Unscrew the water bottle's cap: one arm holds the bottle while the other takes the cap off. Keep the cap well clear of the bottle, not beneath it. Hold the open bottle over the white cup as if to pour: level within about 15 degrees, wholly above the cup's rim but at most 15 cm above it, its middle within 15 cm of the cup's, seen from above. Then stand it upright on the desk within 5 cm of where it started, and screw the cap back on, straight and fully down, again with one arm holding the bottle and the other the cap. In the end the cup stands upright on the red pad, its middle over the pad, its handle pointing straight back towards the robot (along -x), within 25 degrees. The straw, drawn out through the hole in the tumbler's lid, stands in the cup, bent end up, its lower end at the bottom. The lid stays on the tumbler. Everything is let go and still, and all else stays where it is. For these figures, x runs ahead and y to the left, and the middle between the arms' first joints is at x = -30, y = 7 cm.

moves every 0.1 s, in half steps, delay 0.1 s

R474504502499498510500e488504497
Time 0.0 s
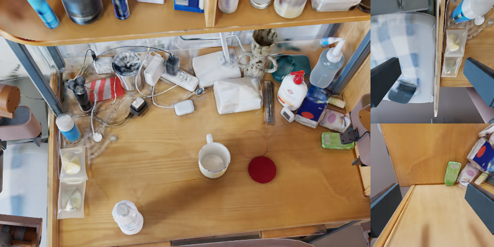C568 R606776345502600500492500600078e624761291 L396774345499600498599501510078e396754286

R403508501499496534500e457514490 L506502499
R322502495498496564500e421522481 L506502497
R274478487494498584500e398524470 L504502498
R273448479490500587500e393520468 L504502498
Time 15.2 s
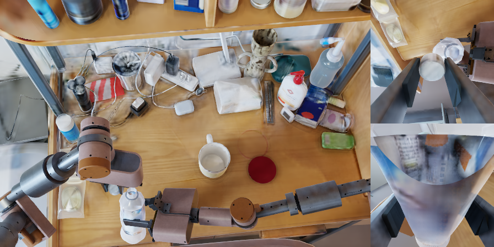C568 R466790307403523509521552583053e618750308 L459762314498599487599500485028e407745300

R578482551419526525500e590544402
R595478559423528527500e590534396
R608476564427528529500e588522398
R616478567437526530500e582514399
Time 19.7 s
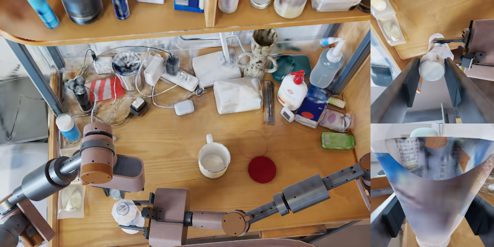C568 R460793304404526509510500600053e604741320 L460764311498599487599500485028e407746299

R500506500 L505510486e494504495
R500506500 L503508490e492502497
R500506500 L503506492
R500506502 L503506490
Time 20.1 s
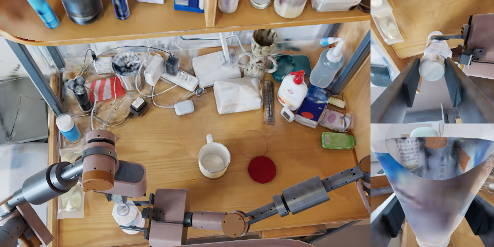C568 R460795304404526509510500600053e604742319 L461766309497599487599500485028e407747298

R500504502 L503506490
R500504500 L503506492
R500504500 L503506494
R500504500 L503504494
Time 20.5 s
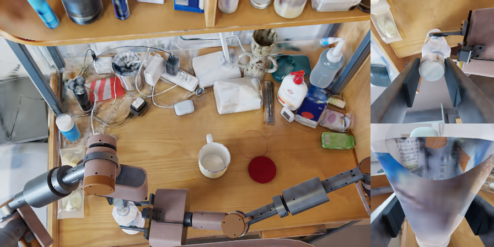C568 R460795304404526509510500600053e604742319 L461767307498599487599500485028e407748297

R500504500 L503504494
L503504494
R500502500 L503504494
R500502500 L503504494
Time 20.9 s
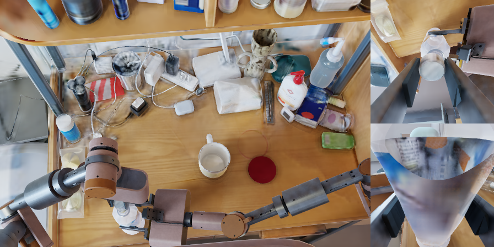C568 R460796304404526509510500600053e604743318 L462768306497599487599501485028e407749296

R502504500 L502502496e509510489
L500502496e509510489
R500502500 L503504494
R500502500 L502502496
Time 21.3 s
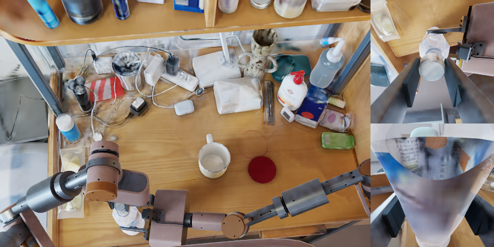C568 R460796304404526509510500600053e604743318 L462769305497599487599501485028e408750295

R500504500 L502502496
L502502496
L500504496
R500504500 L500504496
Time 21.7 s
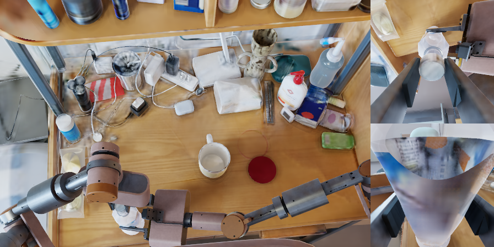C568 R460796304404526509510501600053e604744317 L462769304497599487599501485028e408751294

R500504500 L502502496
hold
hold
hold
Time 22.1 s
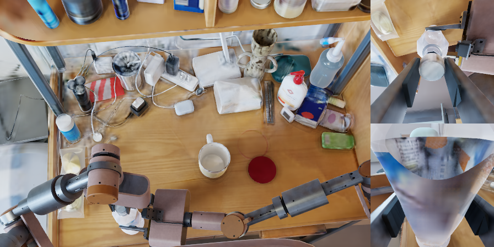C568 R460796305404526510510501599053e604744317 L462770304497599487599501485028e408751294

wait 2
L500504500
L502508502
L500506502
L500506500
L500506500
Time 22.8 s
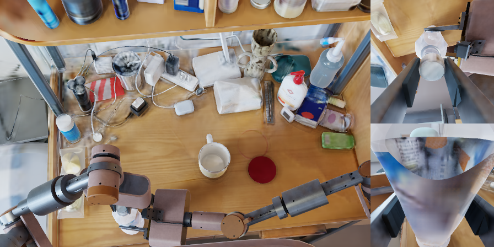C568 R460796305404526510510501599053e604744317 L463770304498599487599500485028e408751293

L500506500e507510487
L500506500e509512487
L502506500
L500506500
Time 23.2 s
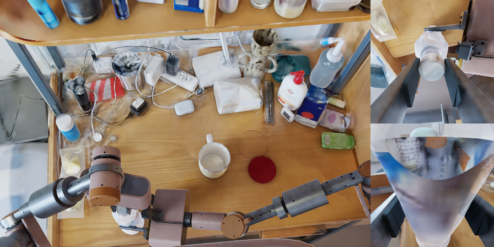C568 R460796305404526510510501599053e604744317 L463772304497599487599501485028e408753292

L500506500
L500504500
L502504500
L502504500e507508489
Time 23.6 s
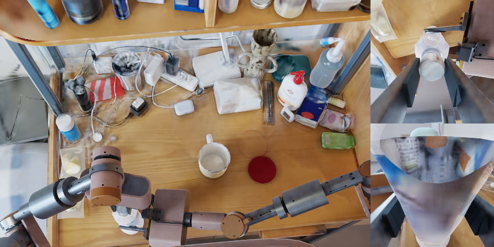C568 R460796305404526509510500600053e604744317 L463773304498599487599500485028e408753291

L500506500e507510487
L500506500
L500504500
L500504500
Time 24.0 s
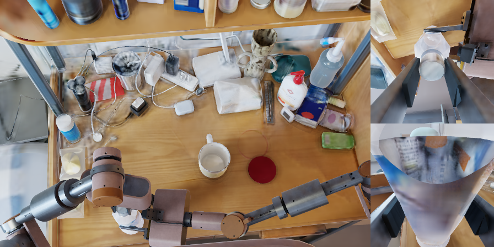C568 R460796305404526509510500600053e604744317 L463774304498599487599500485028e409754290

L502504500
hold
hold
hold
